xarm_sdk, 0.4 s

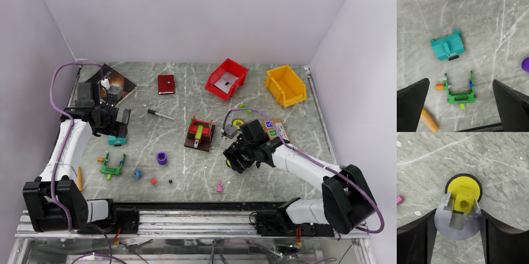R 223 -151 45, 33 39 -86, 76 -65 0, 56. L 295 303 150, 55 -14 -83, -25 -97 0, 90. Camera -200 28 953, 52 -3 -85, 0 -100 3
right.set_servo_cartesian([222.7, -150.8, 44.7, 179.8, -30.7, 49.9])
right.set_gripper_position(519)
left.set_servo_cartesian([295.3, 303.1, 150.5, -179.9, -34.4, -14.4])
left.set_gripper_position(835)

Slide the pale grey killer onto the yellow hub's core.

right.set_servo_cartesian([225.1, -149.9, 35.7, 179.6, -30.5, 49.4])
right.set_gripper_position(133)
left.set_servo_cartesian([295.3, 303.1, 150.5, -179.9, -34.5, -14.5])
left.set_gripper_position(841)
